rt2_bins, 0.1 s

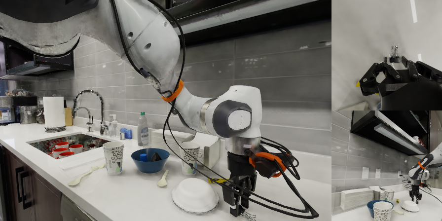R 651 -220 15, 0 0 -100, -98 21 0, 55. Camera 186 -356 342, 74 67 -10, 67 -74 0

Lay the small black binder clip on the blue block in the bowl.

0 129 128 128 128 128 128 110
